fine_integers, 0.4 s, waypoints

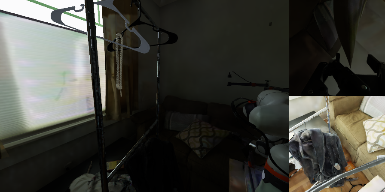R 142 -745 241, 82 -57 1, 36 53 77, 63. Camera 198 589 824, 59 -79 -19, -80 -60 0
14200,-74463,24095,10591,11529,2072,6336

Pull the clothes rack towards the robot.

19274,-64168,32844,11982,15270,229,6388
